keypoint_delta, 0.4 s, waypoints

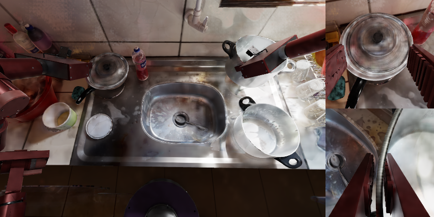R 301 477 361, -29 89 36, 80 2 61, 8. L -302 437 350, 15 74 65, 97 1 -23, 54. Base. Camera 696, -1 93 37, 100 1 0

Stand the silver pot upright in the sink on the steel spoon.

R383504440504500501490499494 L500500500
